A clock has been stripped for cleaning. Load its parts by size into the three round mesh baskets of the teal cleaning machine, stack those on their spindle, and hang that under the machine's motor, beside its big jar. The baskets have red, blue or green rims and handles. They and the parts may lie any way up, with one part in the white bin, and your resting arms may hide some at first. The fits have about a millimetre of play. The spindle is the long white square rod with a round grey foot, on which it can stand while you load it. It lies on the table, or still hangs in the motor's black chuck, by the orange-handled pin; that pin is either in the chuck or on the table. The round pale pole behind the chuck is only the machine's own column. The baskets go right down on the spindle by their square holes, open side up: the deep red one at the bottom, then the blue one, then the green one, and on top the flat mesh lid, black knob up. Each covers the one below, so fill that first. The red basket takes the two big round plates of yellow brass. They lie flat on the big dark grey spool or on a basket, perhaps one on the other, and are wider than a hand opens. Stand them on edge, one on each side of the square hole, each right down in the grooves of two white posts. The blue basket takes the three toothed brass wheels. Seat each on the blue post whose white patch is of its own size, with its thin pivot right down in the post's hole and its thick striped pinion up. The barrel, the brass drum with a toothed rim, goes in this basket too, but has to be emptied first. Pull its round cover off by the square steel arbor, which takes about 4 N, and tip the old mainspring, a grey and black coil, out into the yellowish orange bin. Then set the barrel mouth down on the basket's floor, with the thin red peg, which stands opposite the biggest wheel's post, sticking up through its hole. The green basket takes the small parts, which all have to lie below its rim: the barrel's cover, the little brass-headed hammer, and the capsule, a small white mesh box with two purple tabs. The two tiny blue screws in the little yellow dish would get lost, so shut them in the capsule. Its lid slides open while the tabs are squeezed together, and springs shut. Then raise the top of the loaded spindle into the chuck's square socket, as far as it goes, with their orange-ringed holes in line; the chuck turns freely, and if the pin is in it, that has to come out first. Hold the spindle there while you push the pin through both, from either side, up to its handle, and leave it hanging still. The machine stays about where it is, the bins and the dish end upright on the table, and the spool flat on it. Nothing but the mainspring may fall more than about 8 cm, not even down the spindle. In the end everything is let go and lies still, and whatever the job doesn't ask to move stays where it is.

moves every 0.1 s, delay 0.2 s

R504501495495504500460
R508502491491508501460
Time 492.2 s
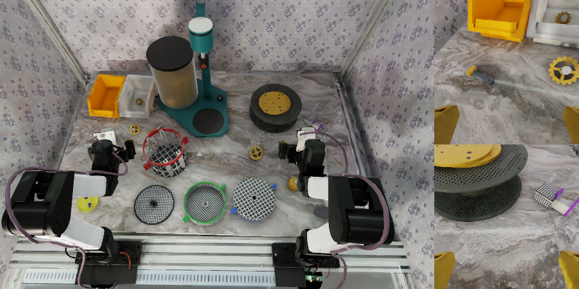C562 R567708365503551586600495500093 L398710364472550582596510526093

R515493493489515502476
R519479500491521503500
R524479508489529504500
R527488510485536505500
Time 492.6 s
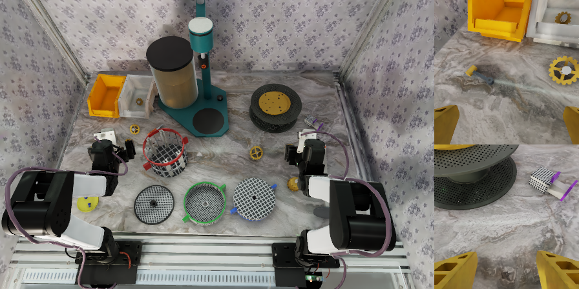C562 R569708363509560580600497491050 L398710364472550582596510526093

R529497512482540506500
R531504513481542506500
R534505515483541506500
R537502517487539505500
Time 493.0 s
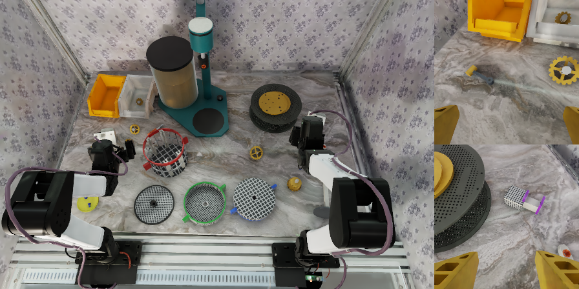C562 R575702373528569567592502460050 L398710364472550582596510526093

R534503516491531503500
R531506514493525501500
R525511505494517500500
R517511501496511500500
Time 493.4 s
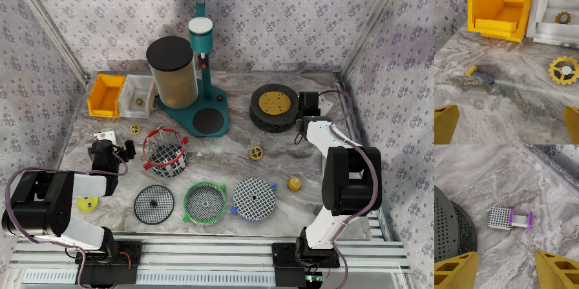C562 R582701384540575552577504436050 L398710364472550582596510526093

R511508496497507500500
R510503496497505499500
R509501497498504498500
R509501497497504498500
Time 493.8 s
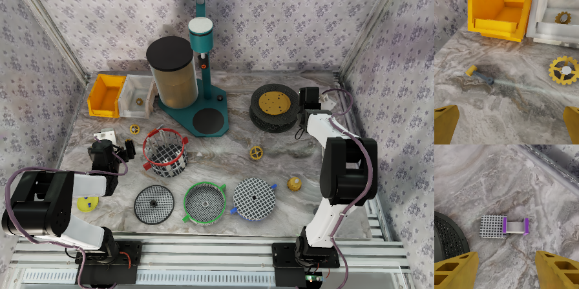C562 R584704385542577549573504431050 L398710364472550582596510526093

R509501497498504498500
R509501497498504498500
R508501497498504498500
R506500498498503498500
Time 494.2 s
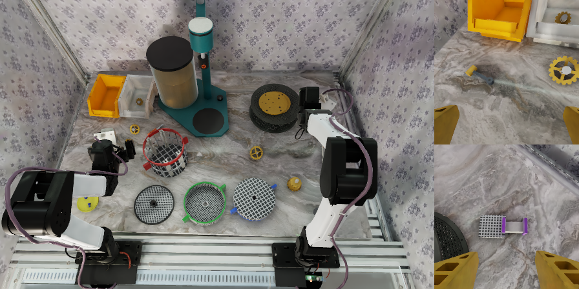C562 R584704384542577547572503431050 L398710364472550582596510526093

R504499499
R502499499
hold
hold
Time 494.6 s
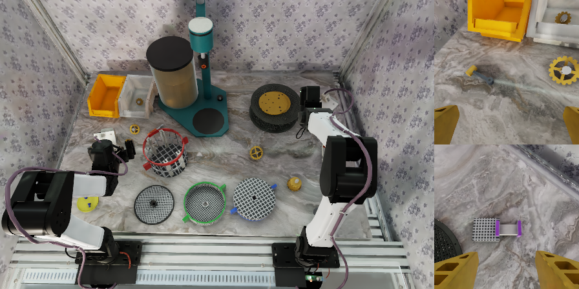C562 R586704384545577545570501429050 L398710364472550582596510526093

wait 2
R500503506501497501500
R501505511501495501500
R505510515501496501500
R507512519502496501500
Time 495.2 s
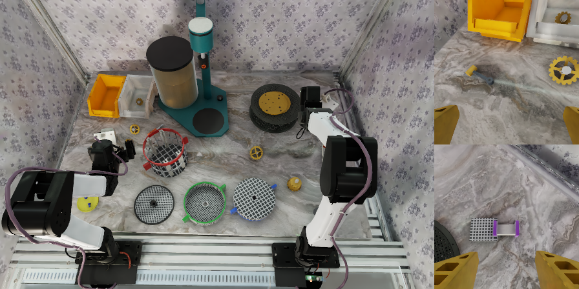C562 R587705383545578544570500428050 L398710364472550582596510526093

R507513520504497501500
R507512520504497502500
R504510518505497502500
R502508518505497502500
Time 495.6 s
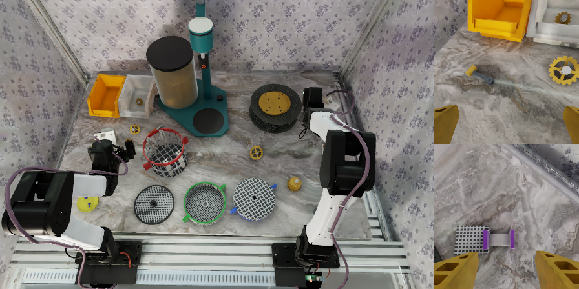C562 R591711385547578541569497427050 L398710364472550582596510526093

R499505515505497502500
R498505513504496502500
R497503511503496502500
R496501510503496502500
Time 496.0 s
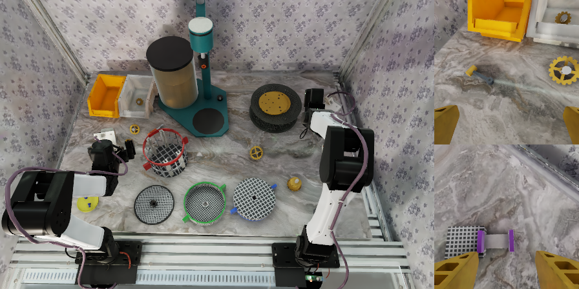C562 R593714387547578541568498426050 L398710364472550582596510526093

R495499510504496502500
R495498510504496502500
R495498510504496502500
R495498510504496502500
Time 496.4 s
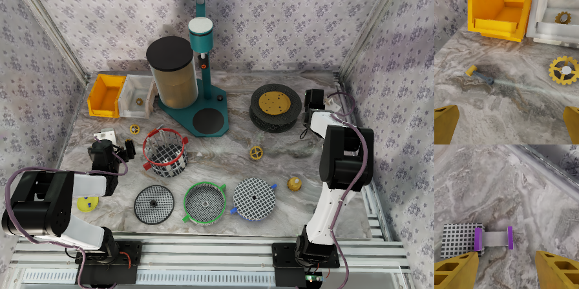C562 R593714387547578541568498426050 L398710364472550582596510526093

R495498509503496501500
R497499506502497501500
R498500503
R499501501
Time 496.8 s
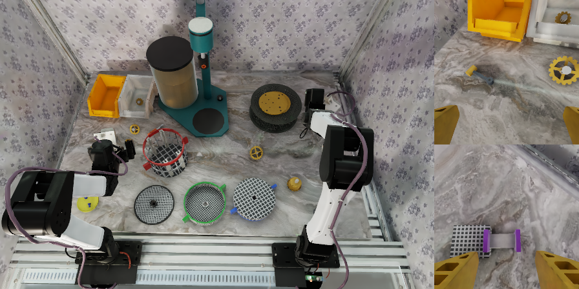C562 R592714390545578544570501428050 L398710364472550582596510526093

hold
hold
hold
R500501499
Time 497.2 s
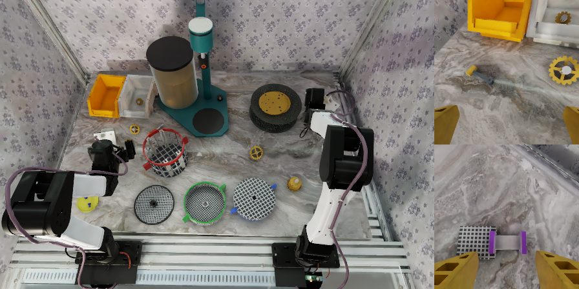C562 R592714390544578545571501429050 L398710364472550582596510526093

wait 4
R496499488497502500500
R491497477494503499500
R487489475495503499500
R485478475497502500500
R483466481501501499500
R485458487504500499500
R489468489503501498500
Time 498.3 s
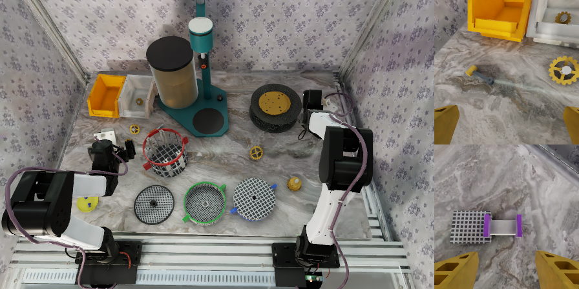C562 R589712387543580543570500429050 L398710364472550582596510526093

R494482488
R497491487
R498492488
R498491489
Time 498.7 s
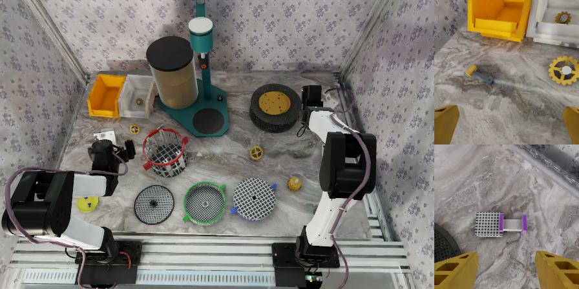C562 R587706387543578546571503430050 L398710364472550582596510526093

R498491489
R498491490
R499492493
R500496496
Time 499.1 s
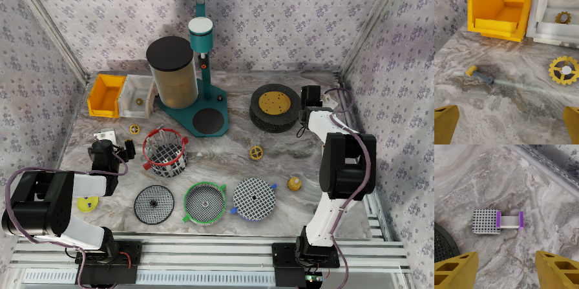C562 R586705385544578545570501429050 L398710364472550582596510526093

R500501498
R500503498
R500503499
R499502500
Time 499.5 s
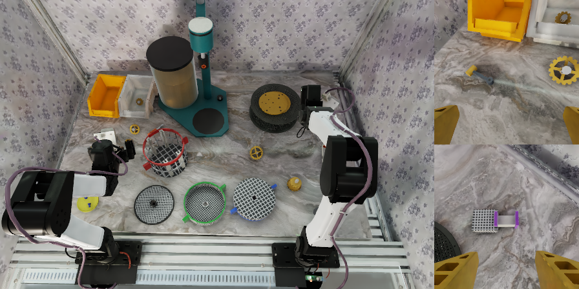C562 R586703384545577544569501428050 L398710364472550582596510526093

hold
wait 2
R503498512506499496500
R507496522512499492500
R508501523513499490500
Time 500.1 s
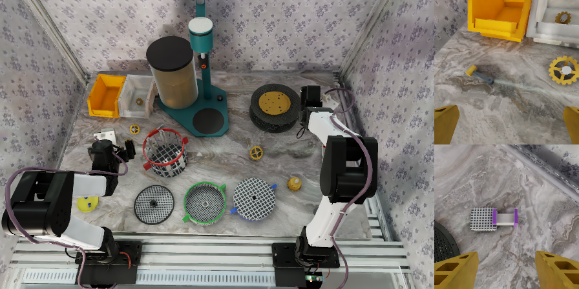C562 R586704384545577544569500428050 L398710364472550582596510526093

R507505521513499489500
R511512516509500490500
R517518513506501492500
R518515520505500495500
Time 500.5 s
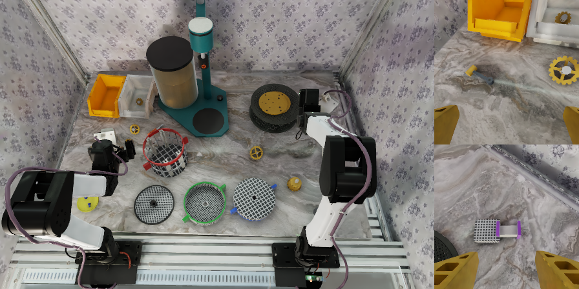C562 R588704386551569552570502428050 L398710364472550582596510526093

R517510527506499497500
R520514523504500498500
R522518519502502499500
R517515516
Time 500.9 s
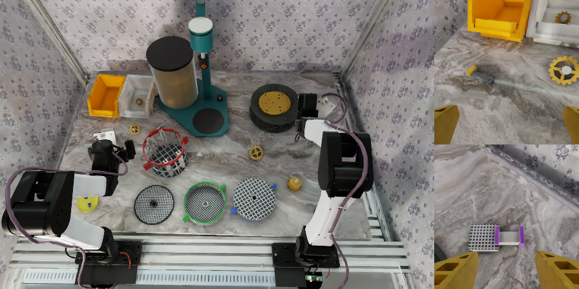C562 R591709389554566552570500428050 L398710364472550582596510526093

R512511514
R508504514503499500500
R507501514504499500500
R507502513503499500500
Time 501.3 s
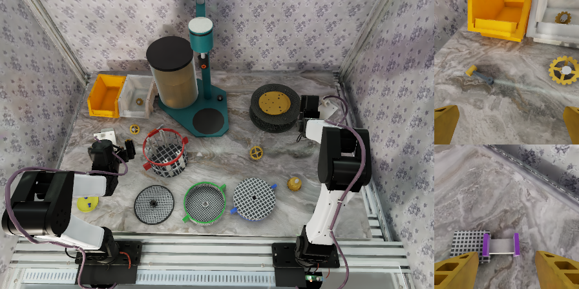C562 R593713390555567550568499427050 L398710364472550582596510526093

R507502513503499500500
R507502513503499500500
R507502513503499500500
R505502511
R502501508
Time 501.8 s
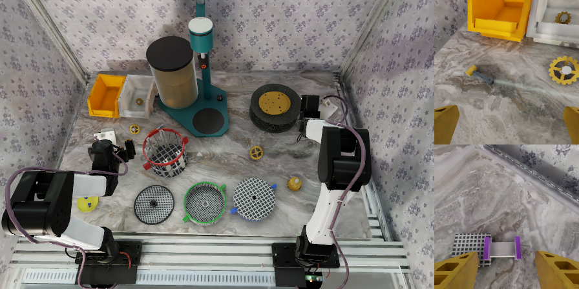C562 R595713391555566551568500427050 L398710364472550582596510526093

R499500505
R498499504
R499500501
hold
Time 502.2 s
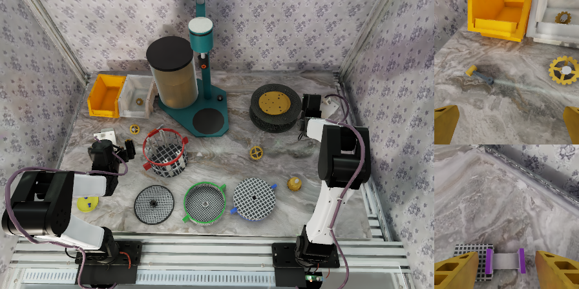C562 R595713393554565553569501427050 L398710364472550582596510526093

R500502499
R500502499
R500502499
hold
hold
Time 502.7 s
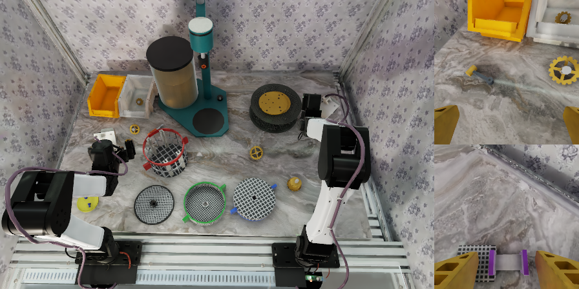C562 R595714393554565553569501428050 L398710364472550582596510526093

hold
R500500499500500500460
R500500499500500500460
R500500499500500500469
R500500499500500500488
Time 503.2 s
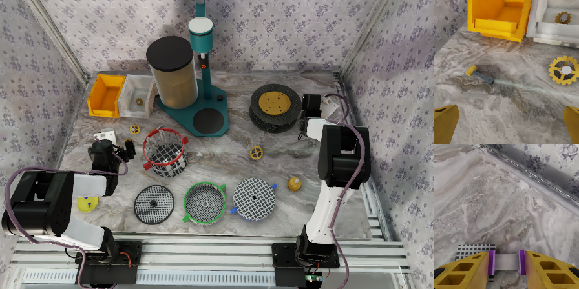C562 R595714393554565553569501428012 L398710364472550582596510526093

R500500499500500500492
R500500499500500500493
R500500499500500500493
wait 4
R500496492496500500493 L500500500500500500460
R499491484492500500493 L500500500500500500460
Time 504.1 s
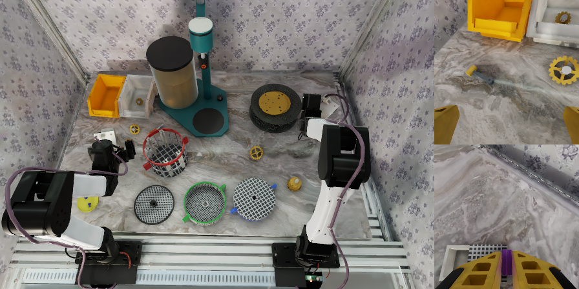C562 R595714393554565553569501428008 L398710364472550582596510526093

R499478481490501500493 L500500500500500500460
R499464477488501500493 L500500500500500500472
R499439481491501500493 L500500500500500500483
R500418488496500500493
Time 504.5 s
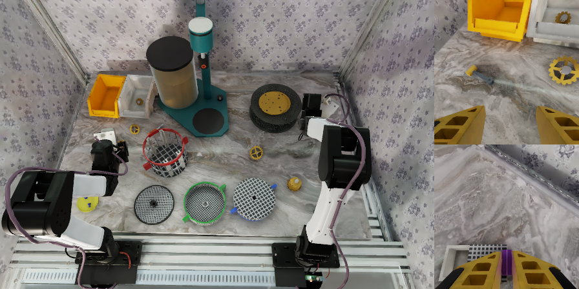C562 R595712390554569548569497428008 L398710364472550582596510526030

R493401496502498499493
R484397499505496499493
R469422488502492500493
R457447477498489500493
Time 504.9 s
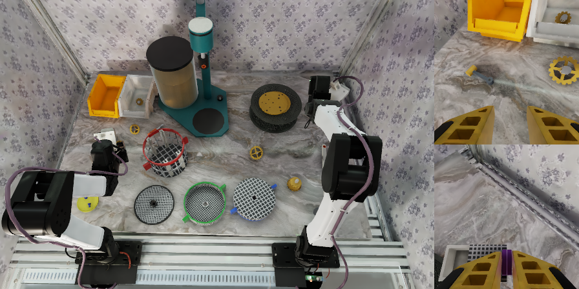C562 R595686392554567551569500428008 L398710364472550582596510526027

R436472467497483500493
R425484464498480500493
R423494454496481499493
R427496450496483498493
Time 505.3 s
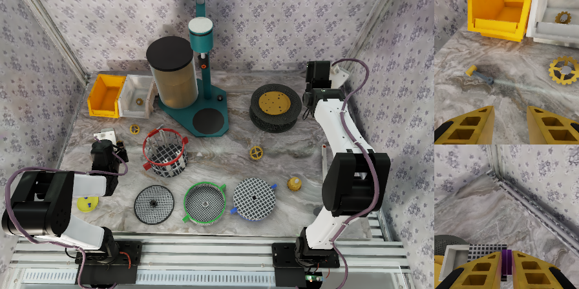C562 R579673387546565561579502438008 L398710364472550582596510526027

R429496451496483497493
R431495453498484497493
R432494456499484497493
R433494457500484498493
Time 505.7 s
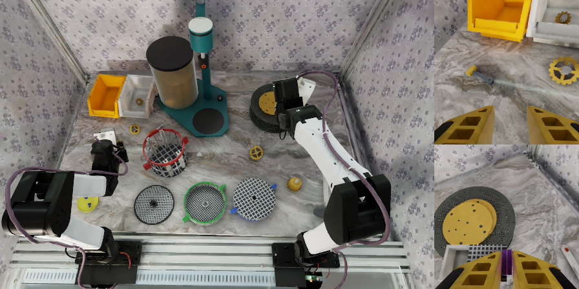C562 R551673375530567568592500460008 L398710364472550582596510526027

R431493461500484498493
R429492464500483498493
R429491464500483498493
R429490465501483498493
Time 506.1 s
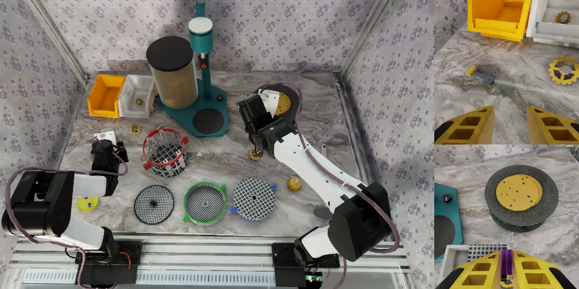C562 R524673364513567573599499484008 L398710364472550582596510526027

R428490467501483498493
R428493466501483498493
R426495464499480497493 L500505497498500500500
R423496461498478497493 L500509495495500500500
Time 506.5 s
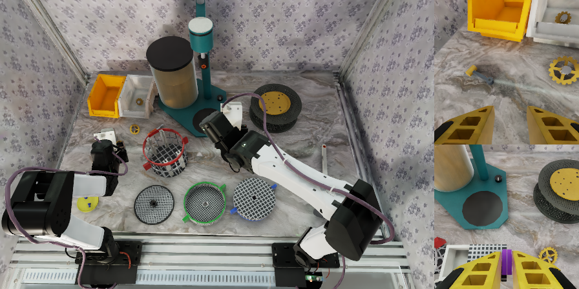C562 R498671353494567574600500509008 L398710364472550582596510526027

R421494461499477498493 L500507492491501501500
R420494461499477498493 L500505489487503501500
R417494463501477502493 L497498485484504502500
R413493465503477505493 L493488485483505502500
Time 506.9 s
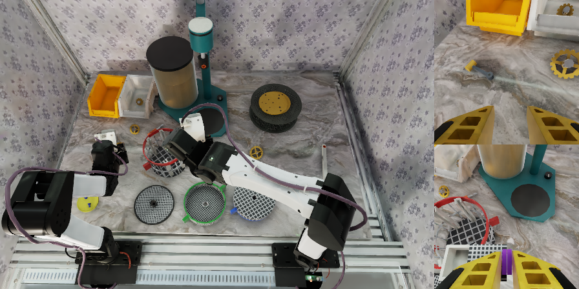C562 R471671342476567570595500532008 L398713362472557578596512525027

R417506466503478505493 L484490478477505502500
R419515467503479506493 L478500467470505502500
R425531467502480504493 L477510451463506500500
R429540468501481503492 L479516440459507498500
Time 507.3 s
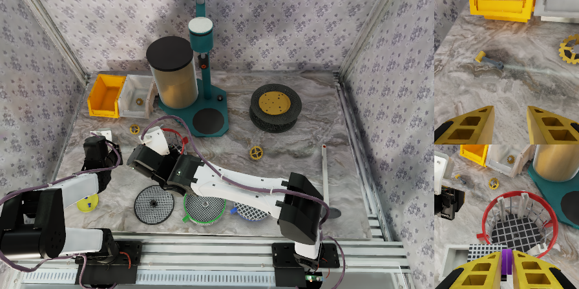C562 R446675333459565564585502553008 L393709358472568568596518521027

R431544468501482503493 L487511430458508494500
R431543468501482504493 L493504425459508490500
R439538475502485505492 L501494422462509486500
R447533482502488506492 L507487420464508482500
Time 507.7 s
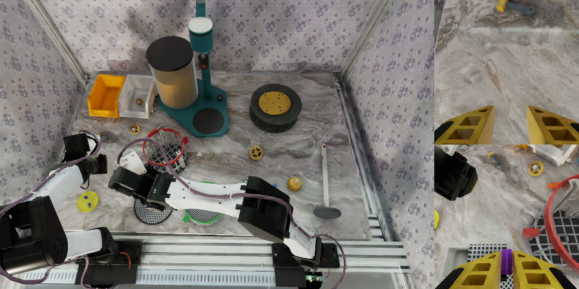C562 R427695324451568555575500566008 L384712341475589539597522512027

R465529488501492505492 L511481426470507482500
R478527492501495503492 L513476432475506482500
R485516492501496503492 L513482444481504484500
R487509492501497503492 L512488454485503487500
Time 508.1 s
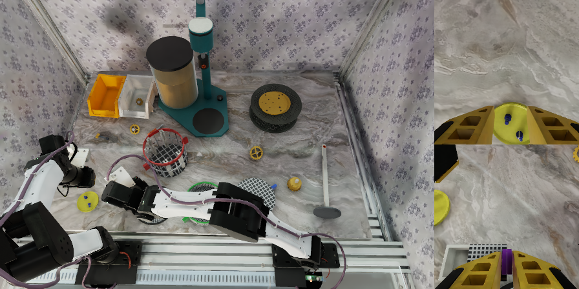C562 R418709322447568551569500572008 L381707322488598513599512506027

R490503492500497503492 L515500466488503489500
R492502492500497502492 L515506476491503491500
R493502491 L513505484494503493500
R494503492 L512505486494502493500
